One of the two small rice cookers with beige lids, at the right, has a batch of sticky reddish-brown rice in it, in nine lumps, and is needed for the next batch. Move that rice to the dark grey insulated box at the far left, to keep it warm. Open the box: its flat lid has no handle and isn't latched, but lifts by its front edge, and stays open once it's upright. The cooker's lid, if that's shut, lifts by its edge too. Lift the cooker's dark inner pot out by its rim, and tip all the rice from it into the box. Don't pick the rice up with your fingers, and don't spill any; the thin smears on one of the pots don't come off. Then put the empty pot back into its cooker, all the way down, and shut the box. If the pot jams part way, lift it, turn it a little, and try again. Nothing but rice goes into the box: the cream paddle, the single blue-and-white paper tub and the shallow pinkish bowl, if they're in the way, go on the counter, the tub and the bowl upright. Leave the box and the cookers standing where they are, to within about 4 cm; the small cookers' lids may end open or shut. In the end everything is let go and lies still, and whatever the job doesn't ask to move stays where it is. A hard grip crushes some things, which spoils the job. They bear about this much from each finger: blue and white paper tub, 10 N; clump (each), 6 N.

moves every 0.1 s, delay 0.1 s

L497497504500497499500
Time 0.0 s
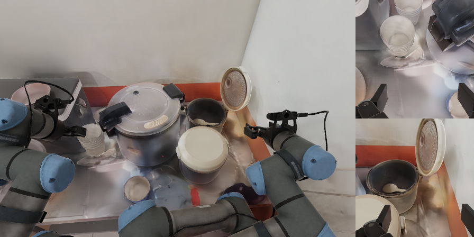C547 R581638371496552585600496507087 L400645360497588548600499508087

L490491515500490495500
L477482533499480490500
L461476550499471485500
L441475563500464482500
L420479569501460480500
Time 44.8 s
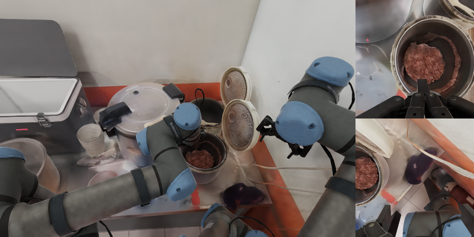C547 R582630335506600507573500432087 L517665365510593536593478531000

L485502496499491502500
L491501497499494501500
L496499499
L498500500
hold
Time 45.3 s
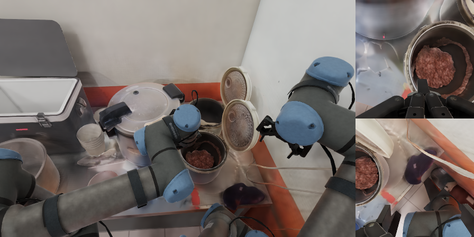C547 R582630335506600507573500432087 L511665364503594535588481543000

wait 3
R499502501
R499506505500502500500
R498512511500504501500
R496518516500506501500
R493524521500508502500
R490530524500509502500
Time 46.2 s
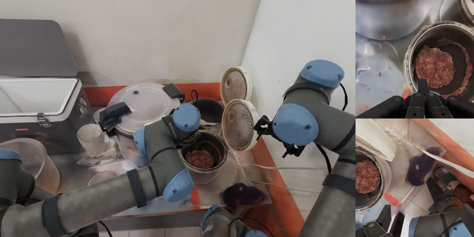C547 R581634339505600507569501428087 L511665364503594535588481544000

R487536527500510502500
R481540528500511502500
R476544528500512502500
R471547526499513503500
R467549523499513502500
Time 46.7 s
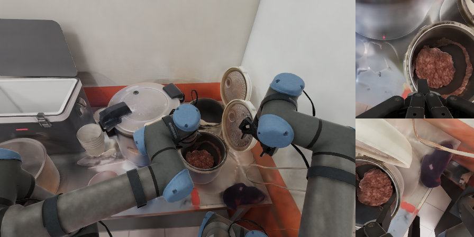C547 R574650350503600506557503418087 L511665364503594535588481544000

R464550519499513502500
R461550515499512502500
R461549510499512502500
R460547506499512502500
R462544501499511501500
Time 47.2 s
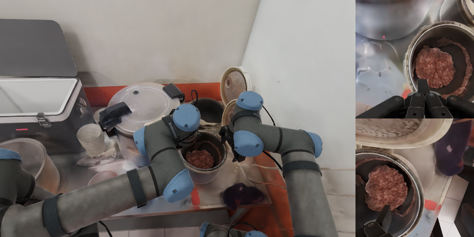C547 R557673358501600504539503408087 L511665364503594535588481544000

R465540498499510501500
R470534496499508501500
R475528495499507501500
R481521496499505500500
R488513497499503500500
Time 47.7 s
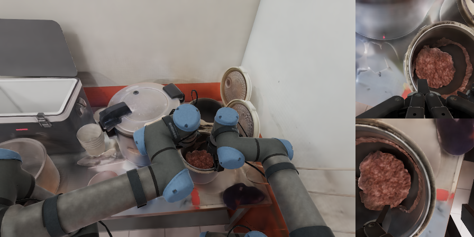C547 R541691356499600502523502403087 L511665364503594535588481544000

R495505499
R499501499
hold
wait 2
R500501500500500500460
R500502500500500500460
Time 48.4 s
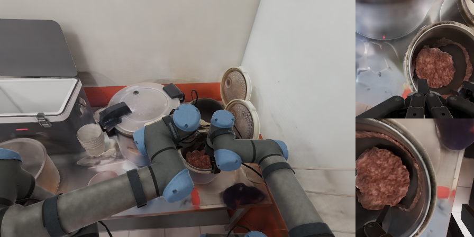C547 R539693356500600501521502402087 L511665364503594535588481544000

R501503500500500500460
R501503500500500500460
R501503500500500500466
R501502500500500500475
R501502500500500500491
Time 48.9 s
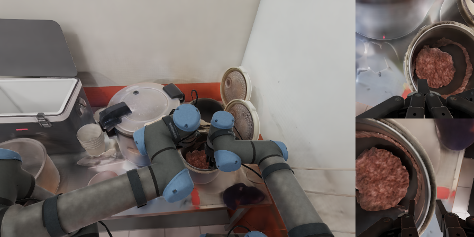C547 R540694356500600501521501402024 L511665364503594535588481544000

R502502500
R501503500
R502503500
R501502501
R501502501
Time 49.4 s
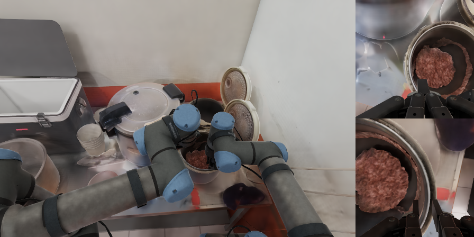C547 R540695355500600501521501402019 L511665364503594535588481544000

R501502501
R501503500
R502503500
R501503500
R501502500
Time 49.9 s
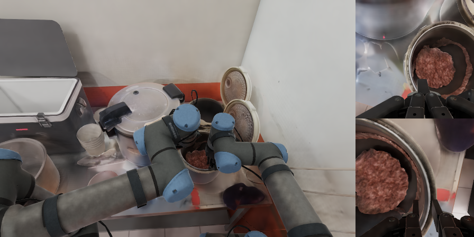C547 R541696356500600501521501402019 L511665364503594535588481544000

R501502500
R501503500
R501503501
R500502501
R500502500
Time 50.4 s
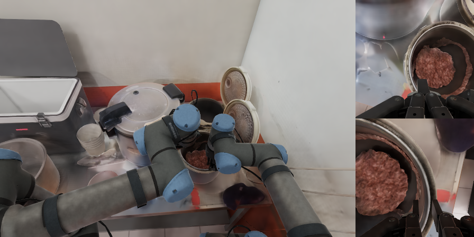C547 R541697356500600501521501402019 L511665364503594535588481544000

R500503500
R501502500
R501502501
R500502500
R500502500
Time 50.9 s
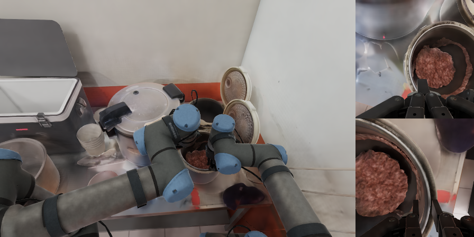C547 R541698356500600501521501402019 L511665364503594535588481544000

R500502500
R500503501
R500502501
R500502501
R500502500
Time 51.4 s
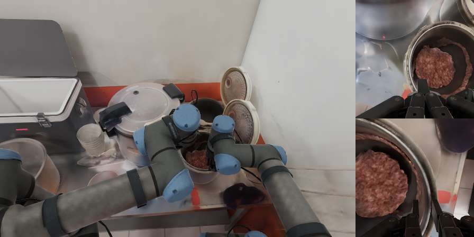C547 R541699356500600501521501402019 L511665364503594535588481544000

R500502500
R500503500
R500503501
R500502500
R500502500
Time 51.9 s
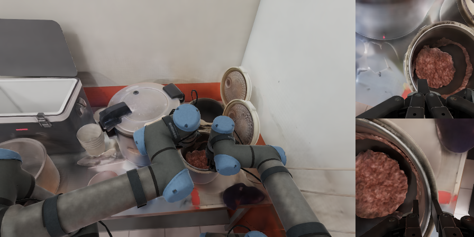C547 R541700356500600501521502402019 L511665364503594535588481544000

R500502500
R500502500
R500502501
R500503500
R500502501
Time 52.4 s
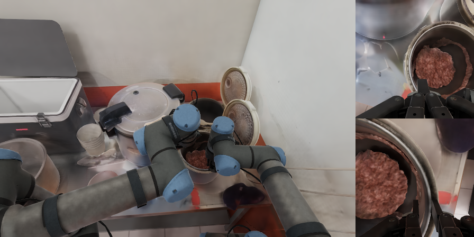C547 R541701356500600501521501402019 L511665364503594535588481544000

R500502500
R500500500
hold
R500499499
R500498500
R500497500
R500497501
hold
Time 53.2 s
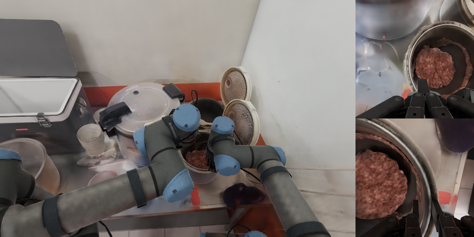C547 R541701355500600501521501402019 L511665364503594535588481544000

R500499501500500500481 L500500500500500500530
R500498501500500500481 L500500500500500500530
R500499500500500500483 L500500500500500500530
R500499500500500500490 L500500500500500500518
R500500500500500500490 L500500500500500500506
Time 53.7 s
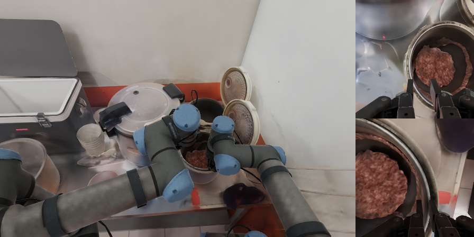C547 R541700356500600501521501402011 L511665364503594535588481544024

R500500500500500500490
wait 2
R500498500
R500496501
R500495501
R500494501
R500493501
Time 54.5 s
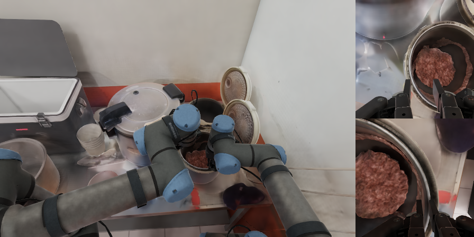C547 R541699356500600501521501402011 L511665364503594535588481544030

R500490502
R500487502
R500486502
R499486502
R499486503
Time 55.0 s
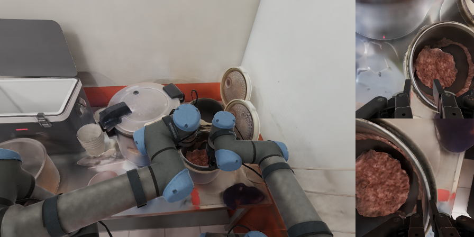C547 R541695356500600500521501402011 L511665364503594535588481544030

R499486503
R500486503
R499486502
R499486503
R500500500
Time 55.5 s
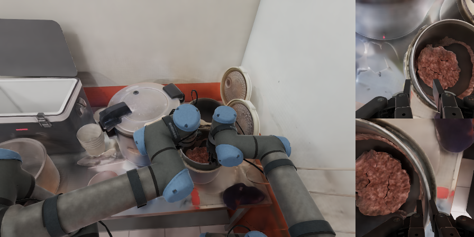C547 R541690357500600500521501402011 L511665364503594535588481544030

R500500500
R500510497499500500494
hold
hold
hold
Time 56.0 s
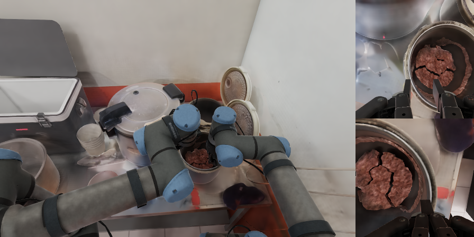C547 R541691357500600500521501402001 L511665364503594535588481544030

hold
R500502499500500500519
R500502499500500500519
R500503499500500500517
R500502500500500500505
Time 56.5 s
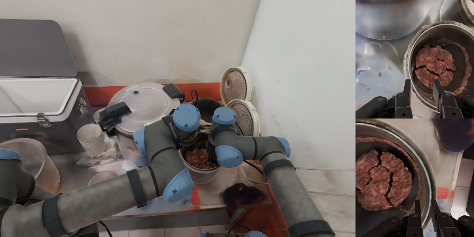C547 R541691357500600500521500402017 L511665364503594535588481544030

R500503499
R500503499
R500504499
R500503500
R500503499
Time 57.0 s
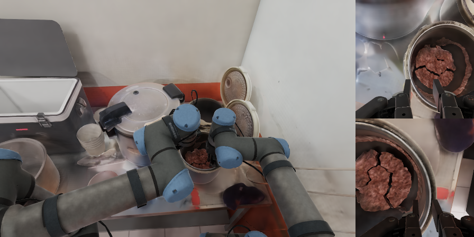C547 R541692357500600500521500402020 L511665364503594535588481544030

R500502499
R500503499
R500502499
R500503499
R500503499
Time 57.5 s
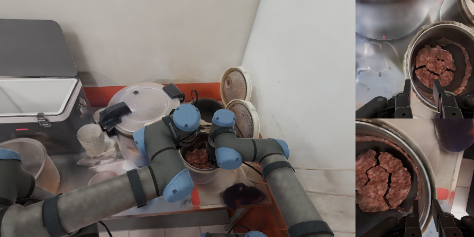C547 R541693356500600500521500402020 L511665364503594535588481544030

R500503500
R500502499
R500502499
R500503499
R500503500
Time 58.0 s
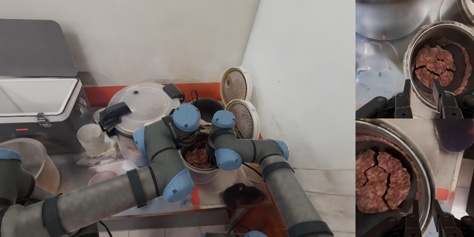C547 R541695356500600500521500402020 L511665364503594535588481544030

R500502499
R500503499
R500503499
R500503499
R500502499
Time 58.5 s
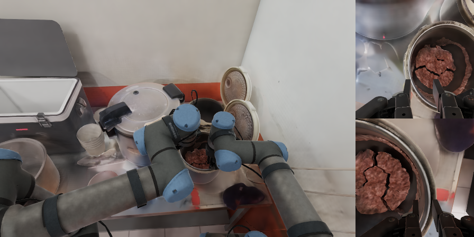C547 R541696356500600500521500402020 L511665364503594535588481544030

R500502499
R500502500
R500503499
R499503499
R499503499
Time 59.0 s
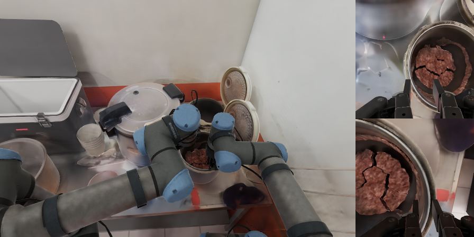C547 R541697356500600500521500402020 L511665364503594535588481544030

R500502500
R500503499
R500502499
R500502500
R500502500
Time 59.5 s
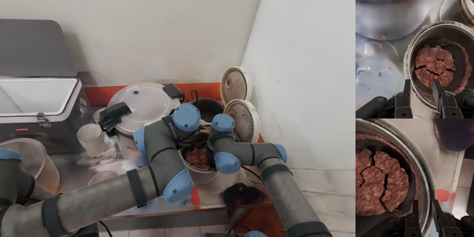C547 R541698355500600500521500402020 L511665364503594535588481544030

R500502500
R500503499
R500503500
R500503500
R500503500
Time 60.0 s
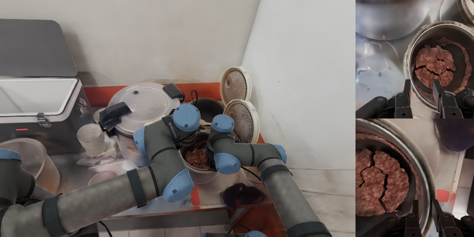C547 R541699355500600500521500402020 L511665364503594535588481544030

R500503500
R500502500
R500502500
R500503500
R500503500
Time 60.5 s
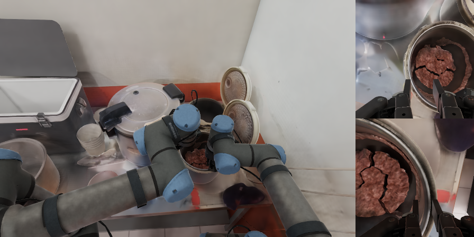C547 R541700355500600500521500402020 L511665364503594535588481544030

R500503500
R500502499
R500502499
R500502500
R500502500
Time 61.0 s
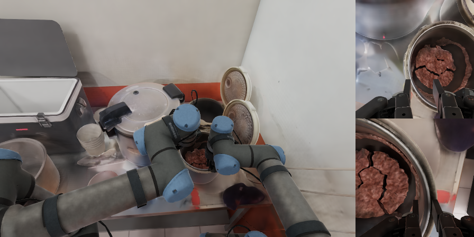C547 R541701355500600500521500402020 L511665364503594535588481544030

R500502500
R500502500
R500503500
R500503500
R500500500
